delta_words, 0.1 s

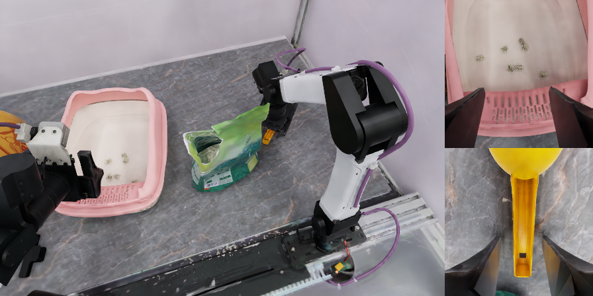R 151 724 538, 17 91 38, 90 2 -43, 48. L -301 554 302, 3 46 89, 100 0 -3, 70. Camera 745, 0 84 55, 100 0 0

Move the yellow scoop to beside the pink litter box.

R close 41 L right 0 tipaway 0 open 1
